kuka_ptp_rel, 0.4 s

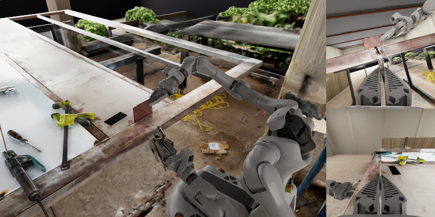R joints 12 -21 -48 -76 49 -48 58, 556 200 64, 0 94 -34, 100 0 0, 2. L joints 125 13 -22 -157 -11 3 -7, 444 253 -90, 98 -17 14, -13 -96 -26, 11. Camera -136 821 641, 58 -60 -55, -72 -70 0

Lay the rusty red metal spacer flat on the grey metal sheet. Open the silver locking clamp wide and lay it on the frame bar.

R: PTP_REL {A1 3.98, A2 1.53, A3 -0.06, A4 3.56, A5 0.09, A6 -1.38, A7 1.64}
R: GRIP(0.0)
L: GRIP(0.0)
